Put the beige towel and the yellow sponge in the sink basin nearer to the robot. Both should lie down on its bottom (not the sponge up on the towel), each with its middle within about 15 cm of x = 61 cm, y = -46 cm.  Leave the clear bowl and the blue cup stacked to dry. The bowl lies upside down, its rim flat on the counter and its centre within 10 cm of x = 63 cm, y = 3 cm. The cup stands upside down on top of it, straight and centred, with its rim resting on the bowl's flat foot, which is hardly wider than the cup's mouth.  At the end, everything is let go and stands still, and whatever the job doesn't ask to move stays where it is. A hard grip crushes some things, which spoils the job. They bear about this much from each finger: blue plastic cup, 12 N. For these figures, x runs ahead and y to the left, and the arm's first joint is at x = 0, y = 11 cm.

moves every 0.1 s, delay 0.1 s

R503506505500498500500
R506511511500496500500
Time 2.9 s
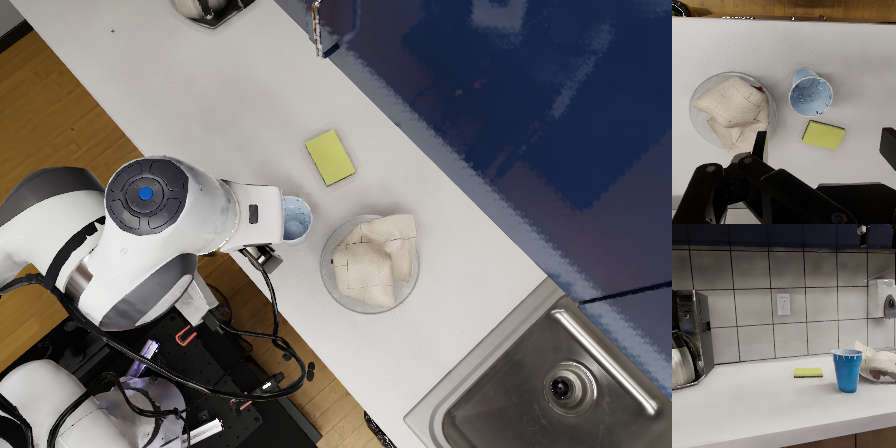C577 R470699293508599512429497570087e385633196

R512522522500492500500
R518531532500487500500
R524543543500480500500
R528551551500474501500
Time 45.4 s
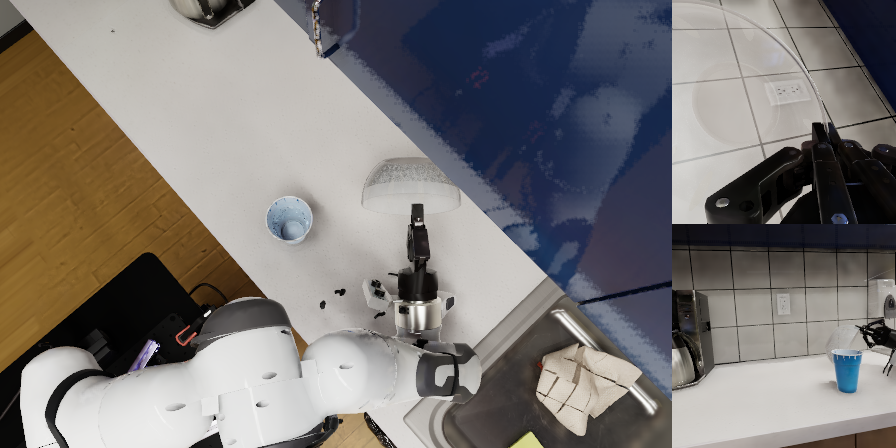C577 R539747318497463593502407464003e479671240

R499498500
hold
R499499498497500499514
R500500497495501499500
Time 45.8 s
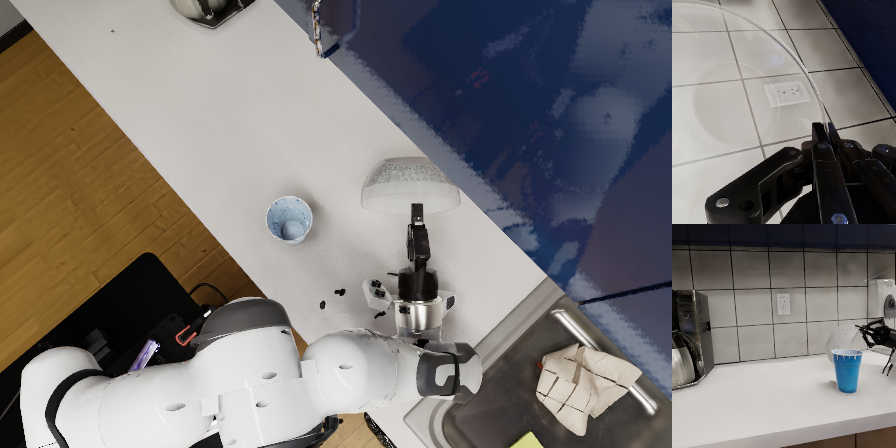C577 R539747318496464593503407464004e479671239

R500501495490501499500
R500502492485501499494
R500504491481501499500
R499504491480502500500
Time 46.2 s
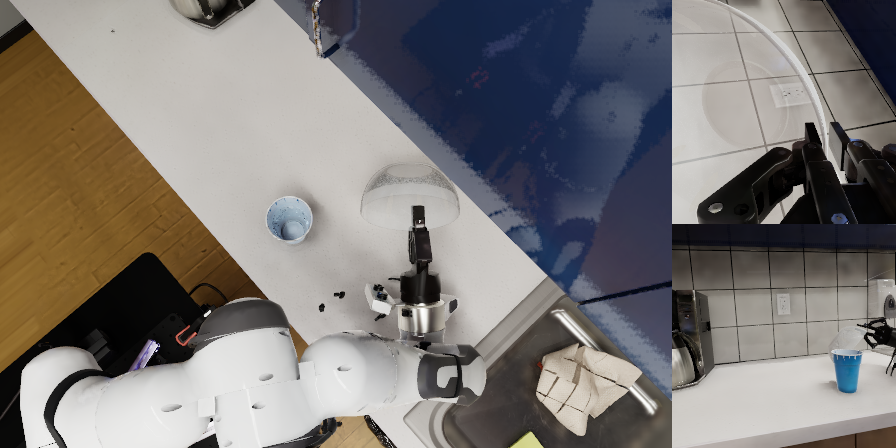C577 R539748316494470595502404471007e478668239

R497504490480502500514
R495507489480502500513
R494510487481503500521
R495511485482503500512
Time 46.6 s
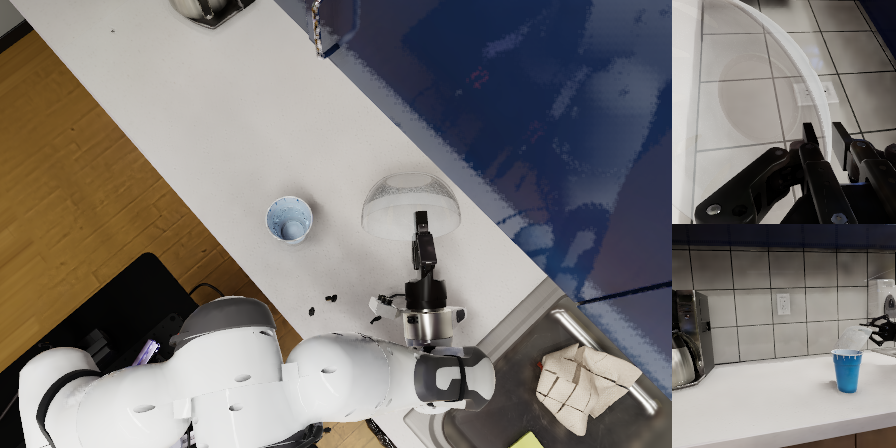C577 R540749313493486599501401486021e474662239

R495511485483503500521
R495512485484503500515
R495513486485503501523
R495514487485503502517
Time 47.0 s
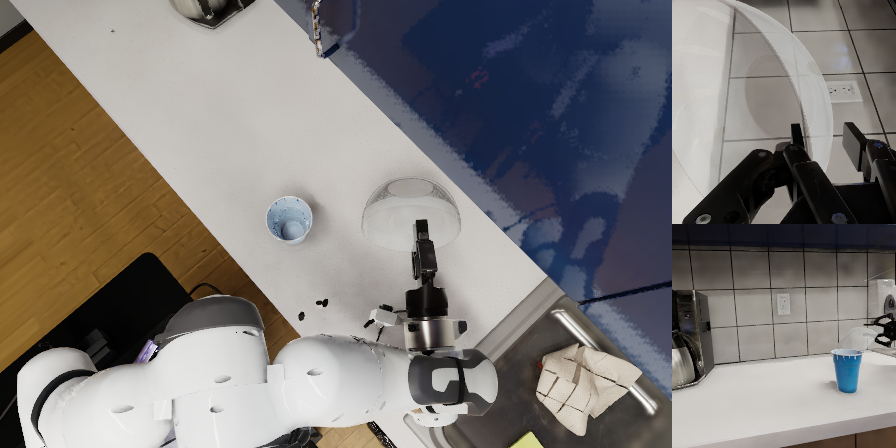C577 R540751309494498600500400498045e471658239

R496515488486503505521
R497515490486503507513
R499517490487503509522
R500519491487503511514
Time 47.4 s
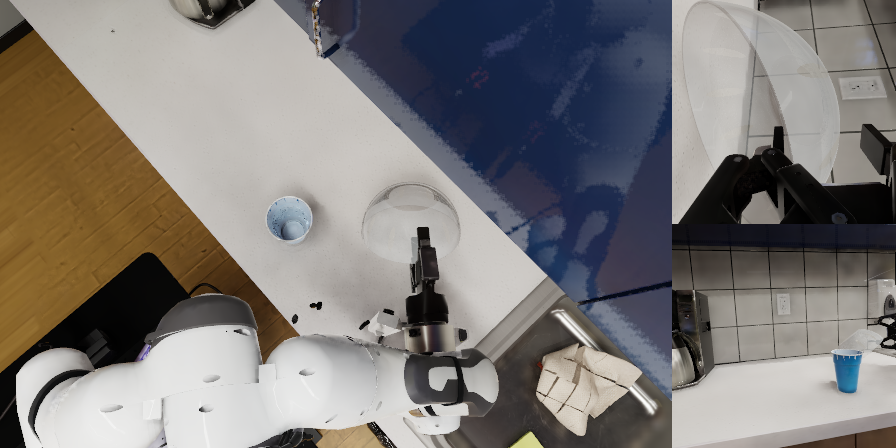C577 R541756306494508599506401509067e470656239

R502523490487504518520
R505526490486506524515
R510531490486508533508
R514535490486510541500
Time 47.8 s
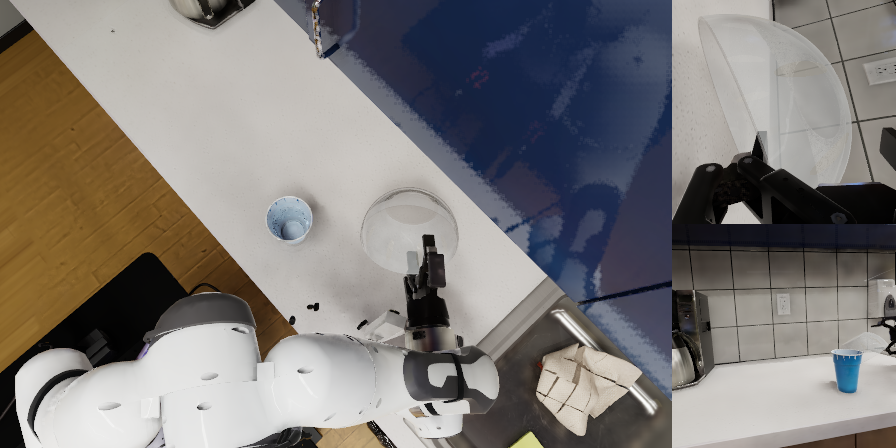C577 R541761304495517598529406518087e470657240

R516540490487512545500
R516544489487513547500
R514545489488513546500
R513544488489513544500
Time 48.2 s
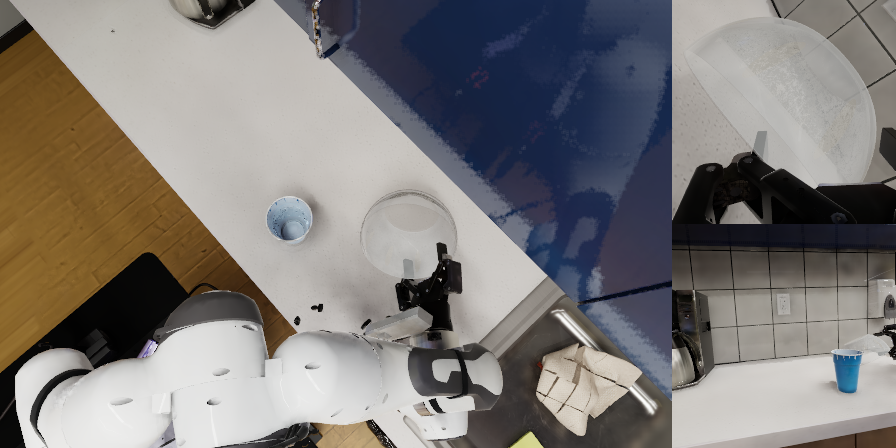C577 R545771301496526597570432521087e472660241

R511542487489514542500
R510540485489514541500
R507537484490513536500
R505534483490512532500
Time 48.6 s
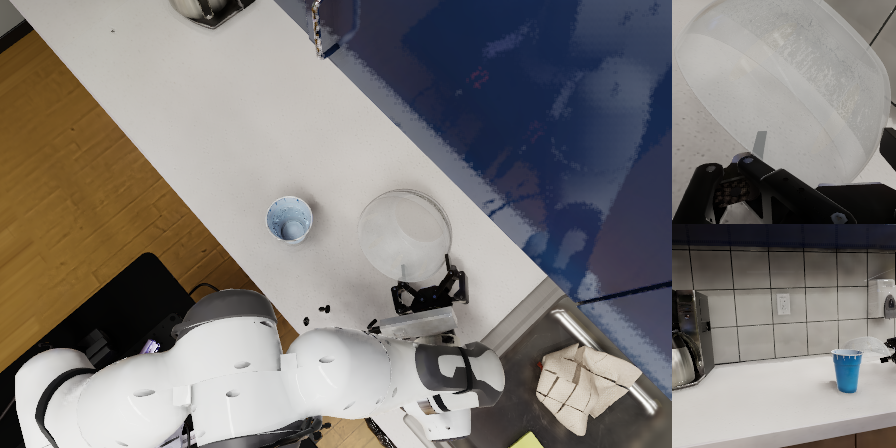C577 R546781298495532595594469515087e475665242

R505528482491511525500
R505522481491509519500
R505516479491507513500
R504512478491505510500
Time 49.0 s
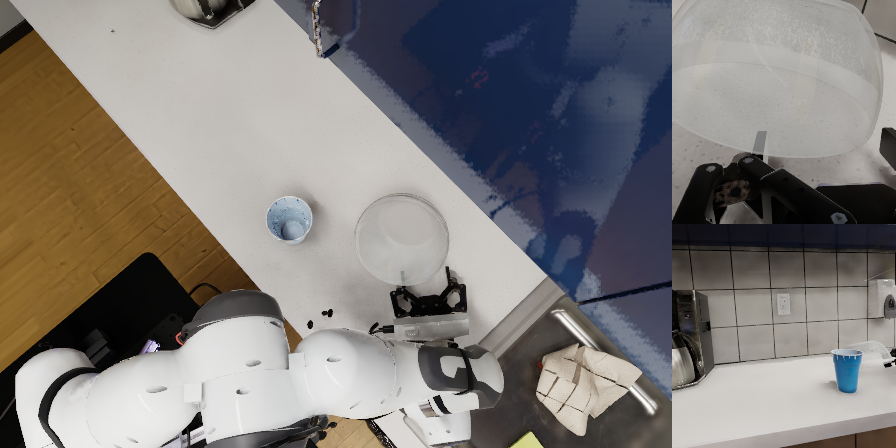C577 R546787294495537593599492508087e477667242

R504509476492504506500
R504507475493503503500
R503505474494502501500
R503504472494502501500
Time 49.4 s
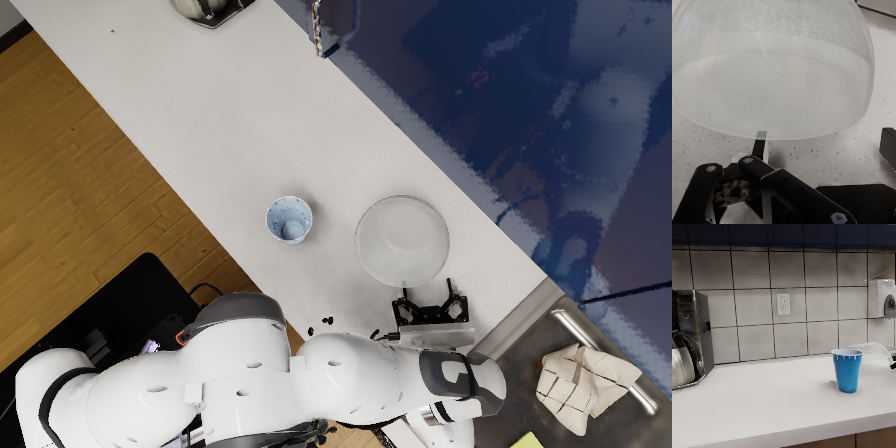C577 R547788288495541591600496507087e477667241

R502503471495502501500
R502501470496502500500
R501496471497502500500
R499490473499501501500
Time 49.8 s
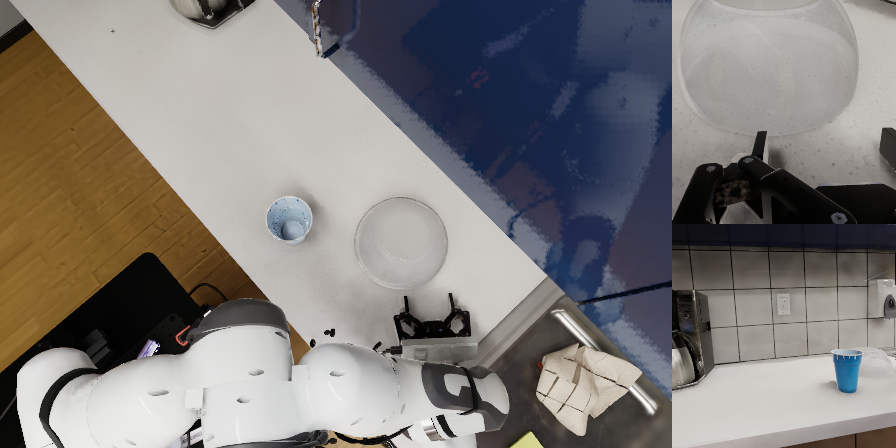C577 R548789280496544590600497506087e477667238

R495478477501501501500
R491469481502501502500
R487460485503502502500
R482455488504502502500
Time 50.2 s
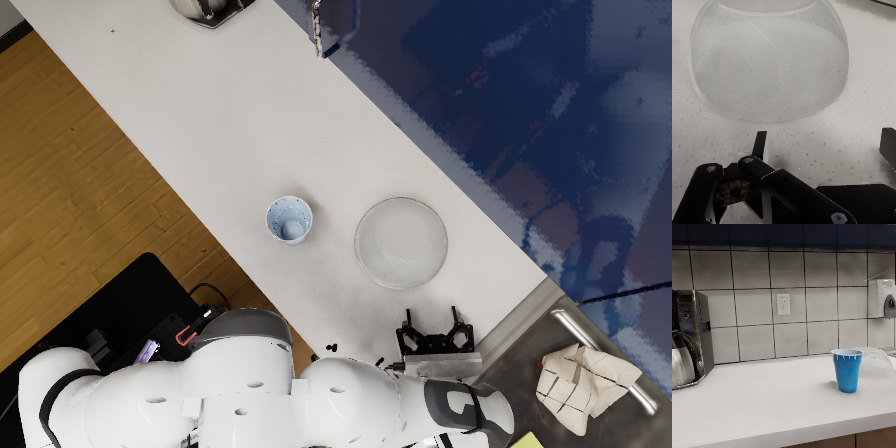C577 R548784274495543590600498506087e476664235

R479456491504502502500
R477458493504502503500
R479466495503502502500
R482473497502503502500
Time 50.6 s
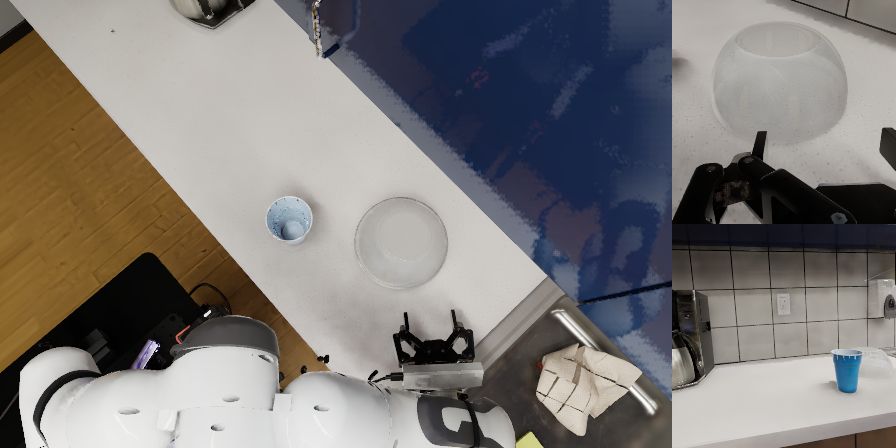C577 R545773273495539592600499506087e472658233

R485483497501502502500
R488489497
R490493497
R492495497
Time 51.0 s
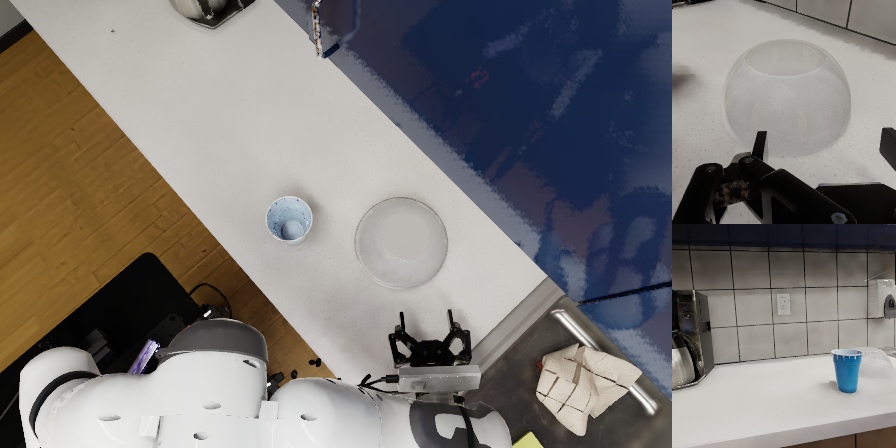C577 R543770273495538593600500505087e470655232

R492496497
R493495497
R494495497
R496496498
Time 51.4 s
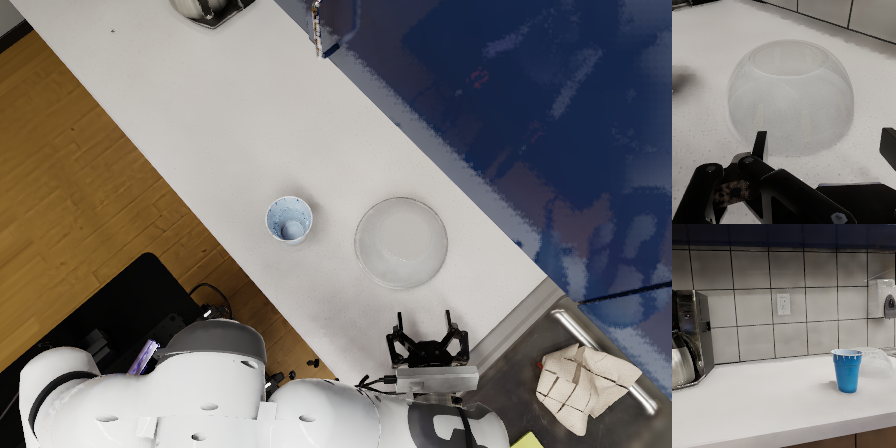C577 R542769272495537593600501505087e469654232

R498497499
hold
hold
R501503501
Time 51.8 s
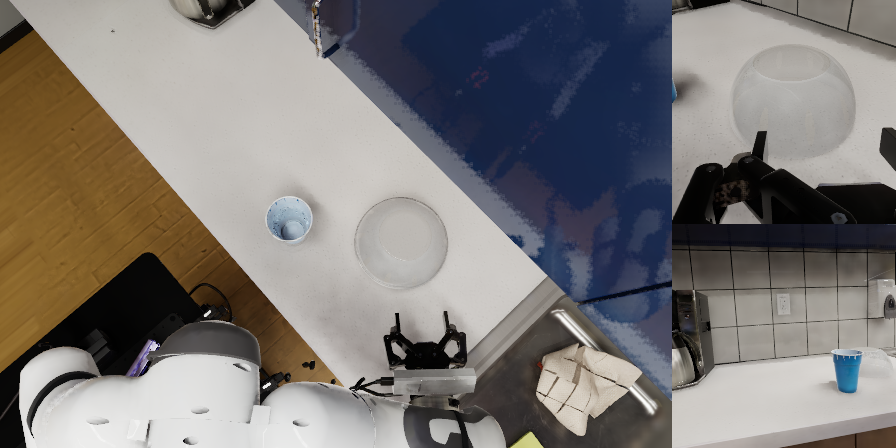C577 R541768272496537593600501504087e468652231

R502504500
R502504500
R502503500
R502503500
R502503501
R502503501
R501503501
R501502501
R501502501
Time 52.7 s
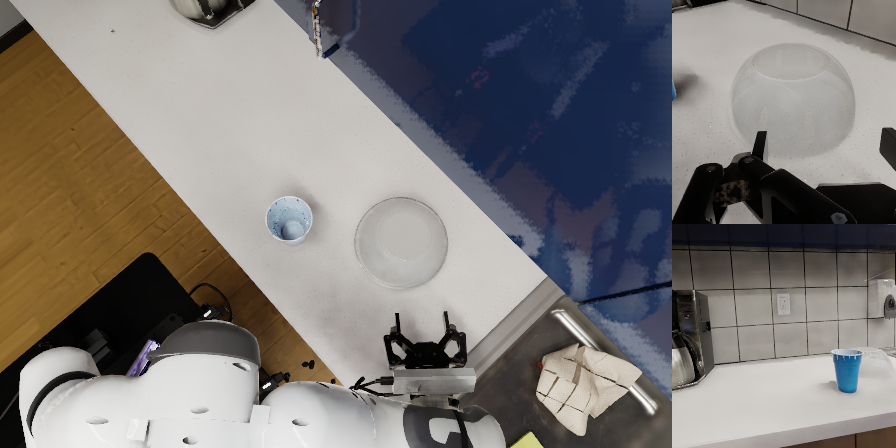C577 R541768272496538593600501504087e468652231

R501502500
hold
hold
hold
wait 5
